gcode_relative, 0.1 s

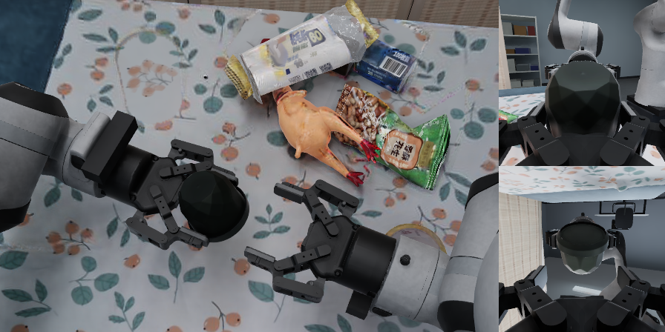R 384 -67 181, 34 94 -1, -94 34 0, 85. L 406 -6 153, -34 -94 0, -94 34 0, 82. Camera 87 -67 886, 47 3 -88, 6 -100 0

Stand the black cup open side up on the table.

T1 G91 G1 X-0.1 Y0.9 Z0.3 A0.0 B0.0 C0.0 S84.6
T2 G91 G1 X0.0 Y0.0 Z0.0 A0.0 B0.0 C0.0 S41.6
